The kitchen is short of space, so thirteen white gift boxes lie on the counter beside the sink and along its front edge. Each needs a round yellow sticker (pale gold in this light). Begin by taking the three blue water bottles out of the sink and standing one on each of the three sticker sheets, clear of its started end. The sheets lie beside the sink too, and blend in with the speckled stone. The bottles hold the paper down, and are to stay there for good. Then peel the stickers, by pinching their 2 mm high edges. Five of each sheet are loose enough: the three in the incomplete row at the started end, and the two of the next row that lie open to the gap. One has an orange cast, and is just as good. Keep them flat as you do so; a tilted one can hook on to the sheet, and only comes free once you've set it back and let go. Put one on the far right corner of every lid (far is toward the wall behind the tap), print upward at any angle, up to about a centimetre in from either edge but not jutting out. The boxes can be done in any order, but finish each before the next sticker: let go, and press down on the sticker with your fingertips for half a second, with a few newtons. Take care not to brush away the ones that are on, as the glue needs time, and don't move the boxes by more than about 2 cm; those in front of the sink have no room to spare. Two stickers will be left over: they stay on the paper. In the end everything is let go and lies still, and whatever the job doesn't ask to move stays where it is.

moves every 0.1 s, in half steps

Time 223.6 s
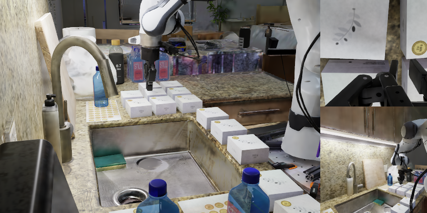C518 R487595587497600498523498403018e578476531

R396484384503504492513
R389488391505504492507
R375494402505504492513
R366496409507504491507
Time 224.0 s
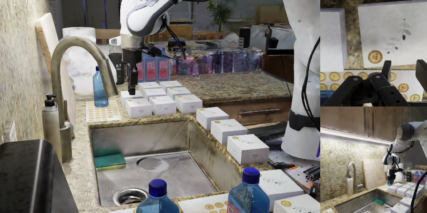C518 R470593567497600496522497403032e572479526

R355498420507502491510
R345500427507502491500
R350518438507504493500
R355538446507504493500
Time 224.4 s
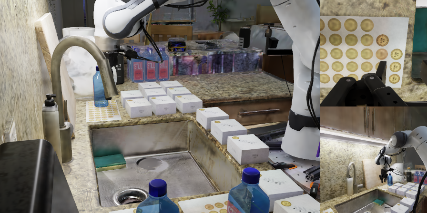C518 R450594553497600496523497403040e561489524

R389572465507504493500
R418596479507504493500
R451592494507504493500
R470574502508504495500
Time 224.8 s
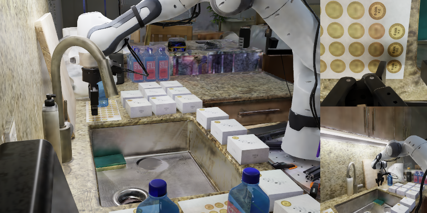C518 R440606549500600497523497403040e551502524

R478536506506504498500
R480506504506504501500
R482488503506504501500
R484482503506504501500
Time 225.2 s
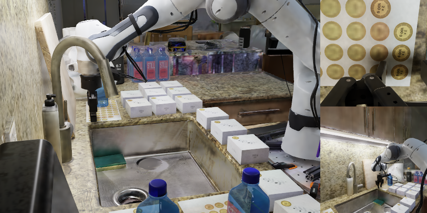C518 R438612549500600498522498403040e548507524

R488490503506504500500
R492498503
R496504502
R496508502
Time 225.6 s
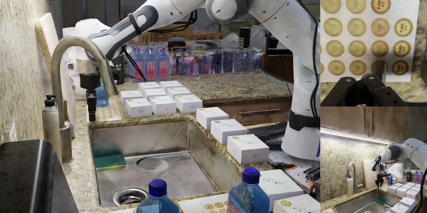C518 R438612549500600498521498402040e548507524

R496508502
R496506502
R496502502
R494500502
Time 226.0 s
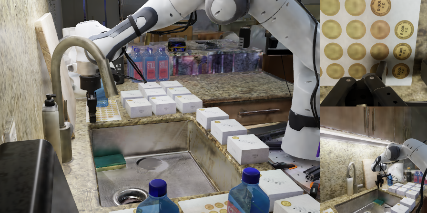C518 R438613549500600498521498402040e548508524

R494498502
R494498502
R496498502
hold
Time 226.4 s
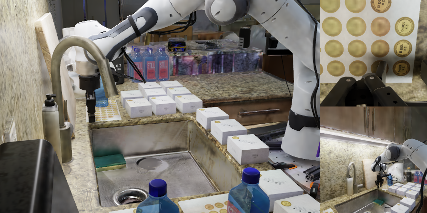C518 R437613549500600499521499402040e548508524

hold
R502500504
R504500504
R504498504
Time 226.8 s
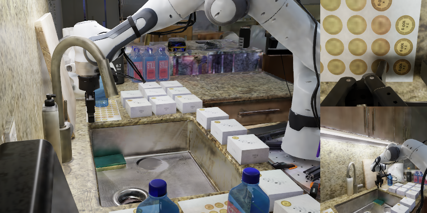C518 R437613549500600500521500402040e547508523

R504498504
R504498500
hold
hold
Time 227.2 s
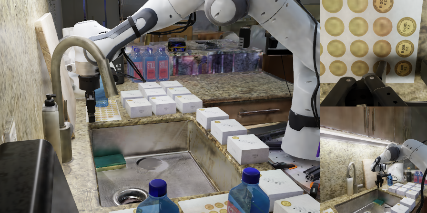C518 R437613549501600500521500402040e547508523

hold
hold
hold
hold
R500500500498498500469
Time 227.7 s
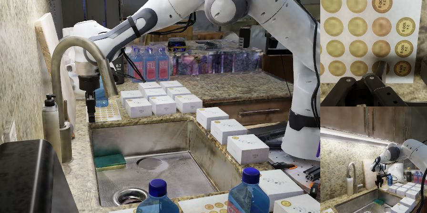C518 R437613549501600500521500402039e547508523

R500504500498498500469
R500502500498498500472
R500504498498498500482
R500504500498500502491
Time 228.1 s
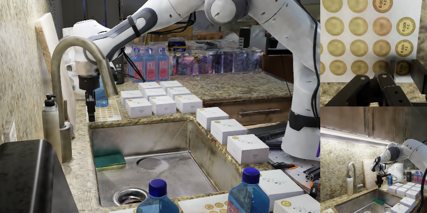C518 R437613549501600500521500402018e547508523

R500502500498500502491
R506492498498500502491
R512482497
R512468497
R512456495
R512440495
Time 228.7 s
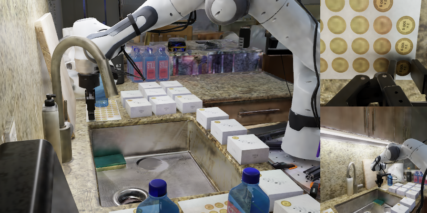C518 R437610550500600500521500402018e548507523

R512428495
R516428495
R516430497
R516444497
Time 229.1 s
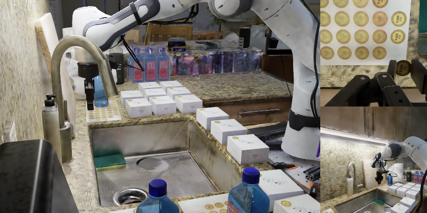C518 R437600549499600500521500402018e550503523

R514458497
R514474499
R512486499
R512492499
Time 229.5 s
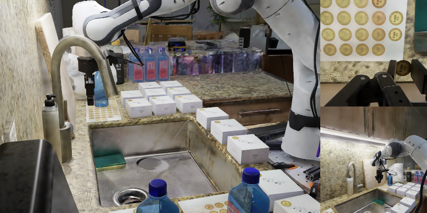C518 R437597549500600500521500402018e551502523

R512494499
R510494499
R510494499
R510494497
R510494497
R510496497
R508498497
R504500498
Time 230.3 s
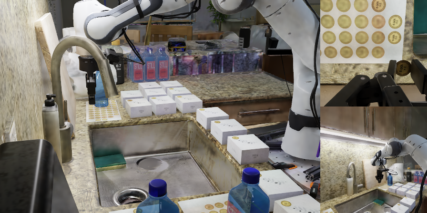C518 R438596549500600500521500402018e552500523

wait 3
R496502500
R496500500
R496500500
R496500500
R496500500
R496500500
R515498509
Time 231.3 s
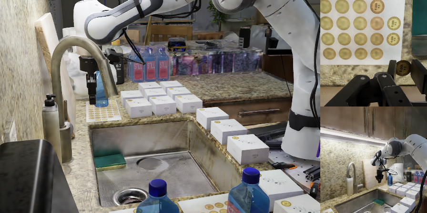C518 R439596549500600500521500402018e552499523

R534496519
R578492542
R618484562
R646480586
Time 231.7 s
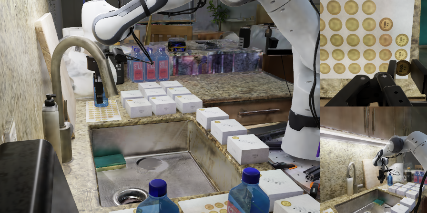C518 R447596555500600501520501402018e557494524

R659476601
R650480618
R635484629
R614490639
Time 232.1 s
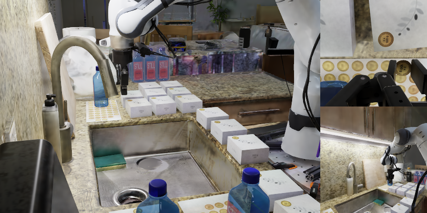C518 R467594574501600500520500402018e568483528

R596494647
R585498652
R577498652
R571498655
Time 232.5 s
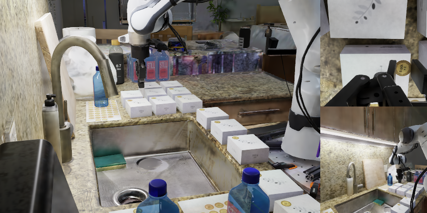C518 R482593598502600501520501402018e572481535

R567498655
R563500655
R557500658
R550504662
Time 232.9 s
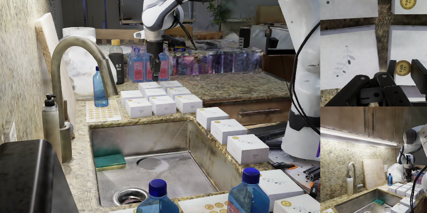C518 R496592621501600502520502402018e575482543

R548508665
R540520649494498502490
R533530636494498500490
R512542595494498500490
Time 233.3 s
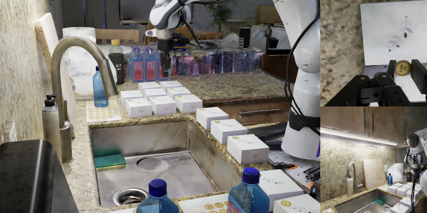C518 R506593640501600502520502402018e575485551

R493548561494498500490
R478538530494496502490
R473524514494496502490
R473512510494498504490
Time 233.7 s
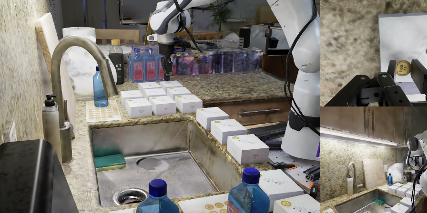C518 R508599646502600502521501402018e573490555

R475504510496498504490
R479506508496498504490
R479512508494498504490
R483516507
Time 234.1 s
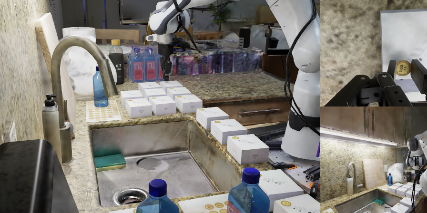C518 R507599646501600501521501402018e572491555

R485516507
R487512507
R487510509
R487506509
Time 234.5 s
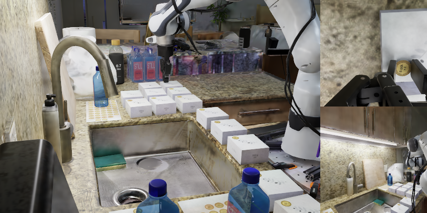C518 R507601646502600501521500402018e572492556

R487504509
R487502509
R487502509
R491502509
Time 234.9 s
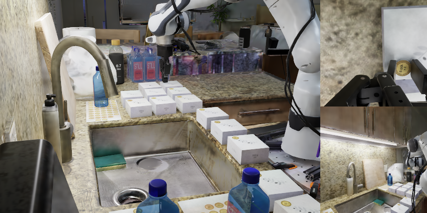C518 R505601647501600500521500402018e571493556

R495502506
R498502502
hold
hold
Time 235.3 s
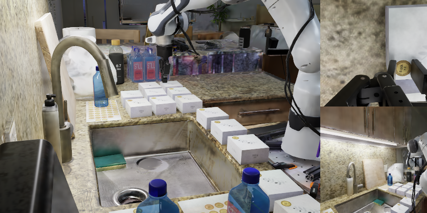C518 R505602648500600499521499402018e571494557

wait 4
R502500500
hold
R502502500
hold
R502502498500500500522
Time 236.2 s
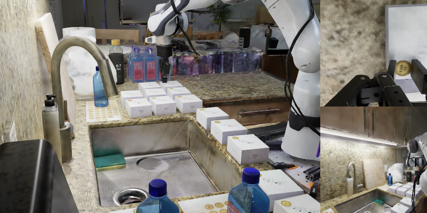C518 R505602648500600499521499402018e571494557

R502500498500500500522
R504488496500500500522
R505476494500500500513
R504472496
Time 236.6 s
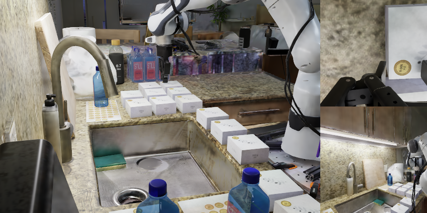C518 R505601648500600499521499402040e571494557

R502468498
R500476500502500500494
R498484504502500500494
R498496504502502498466
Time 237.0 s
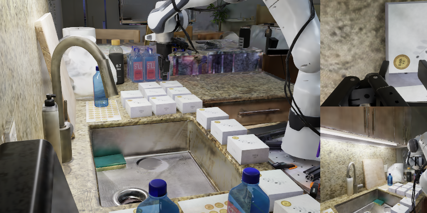C518 R504599648499600499522499402033e571493557

R499504506500502498471
R498510504500502498473
R499514506502502498484
R498518504502502498493
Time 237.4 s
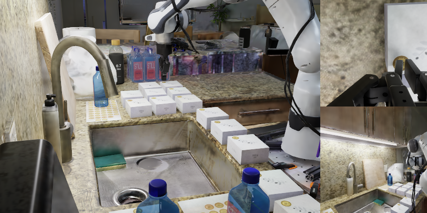C518 R504599648500600499522499402004e571493557

R500520502
R500522502
R500518502
R500514504
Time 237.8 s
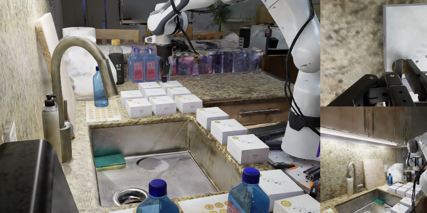C518 R505601647501600498522498402005e571494557

R498512504
R498512504
R498512504
R498512504
R500512504
R500512502
R502512500
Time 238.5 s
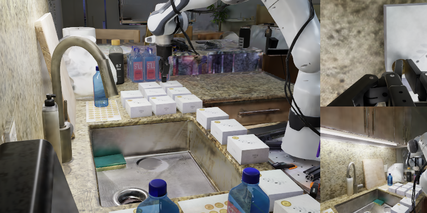C518 R504601648500600499521499402005e571494557

R502512500
R502512500
R502512500
R502512500
R502512500
R502512500
R502512500
R502492496
R501472492
R488454457
R475438422
R458438375
R451446342
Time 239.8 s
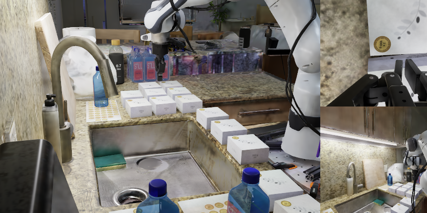C518 R498598638499600499520499402005e571491553

R449458324502498498514
R455470321502498498507
R459476325502498498511
R464478330
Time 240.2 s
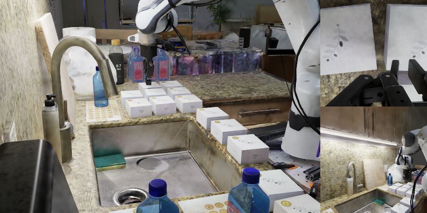C518 R486596612499600498521498402015e571484542

R464476336504500498512
R463476339504500498506
R451474346504500498512
R441476350504500500506
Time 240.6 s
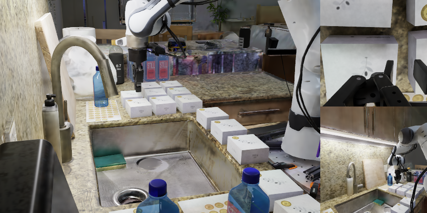C518 R476596586500600498521498402026e571482533

R425476366504500500513
R410478377504500500509
R393478392506500498509
R376482404506500496500
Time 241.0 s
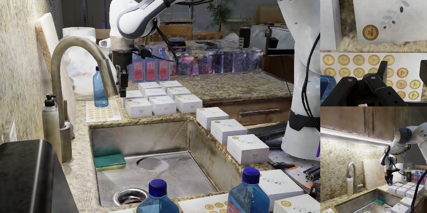C518 R462594564497600497522498402039e567483527

R377508416505500494500
R379532426505502494500
R408566453505502494500
R434592475505500494500
